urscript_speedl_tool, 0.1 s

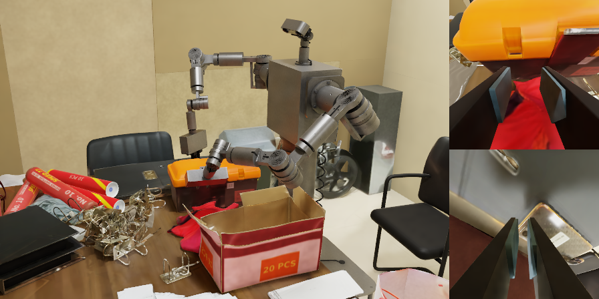R -134 836 2097, 9 99 -10, 53 4 84, 9. L -88 780 1735, -18 62 77, 97 0 22, 33. Camera 934, 0 34 94, 100 0 0

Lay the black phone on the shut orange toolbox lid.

speedl(in_tool([-0.016, -0.007, 0.031, -0.18, 0.08, -1.35]), a=5) # right
rq_move(232) # right
speedl(in_tool([0.000, 0.000, 0.000, 0.00, 0.00, 0.00]), a=5) # left
rq_move(153) # left
